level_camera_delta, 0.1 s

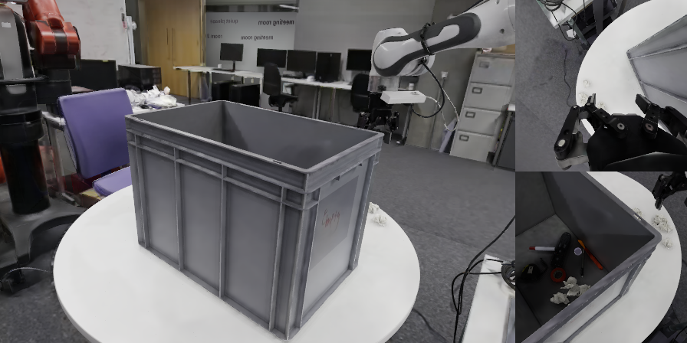R 394 309 1054, 3 100 -7, -93 0 -37, 87. Camera 649, 2 37 93, 100 -5 0

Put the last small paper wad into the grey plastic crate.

R515540515500494502499
